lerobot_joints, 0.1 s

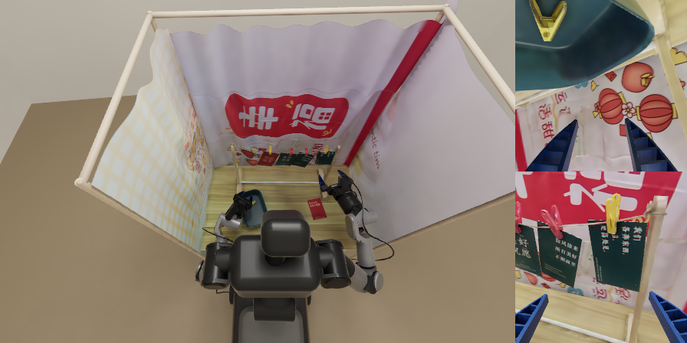R joints 10 -40 -30 -137 119 -50 84, 438 -321 391, 93 25 -26, 26 -97 1, 102. L joints 2 19 -15 -116 15 43 -74, 441 129 138, 79 -30 -54, 47 86 21, 47. Camera -108 45 1456, 47 1 -88, -1 -100 -2
{"right_j1.pos": 9.9, "right_j2.pos": -39.7, "right_j3.pos": -29.9, "right_j4.pos": -136.8, "right_j5.pos": 119.2, "right_j6.pos": -49.9, "right_j7.pos": 83.9, "right_grip.pos": 100, "left_j1.pos": 1.9, "left_j2.pos": 19.5, "left_j3.pos": -15.1, "left_j4.pos": -116.4, "left_j5.pos": 15.3, "left_j6.pos": 43.2, "left_j7.pos": -74.2, "left_grip.pos": 46}

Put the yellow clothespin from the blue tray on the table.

{"right_j1.pos": 9.9, "right_j2.pos": -39.7, "right_j3.pos": -29.9, "right_j4.pos": -136.8, "right_j5.pos": 119.2, "right_j6.pos": -49.9, "right_j7.pos": 83.9, "right_grip.pos": 100, "left_j1.pos": -6.2, "left_j2.pos": 19.3, "left_j3.pos": -17.3, "left_j4.pos": -112.5, "left_j5.pos": 16.4, "left_j6.pos": 55.4, "left_j7.pos": -73.7, "left_grip.pos": 45}
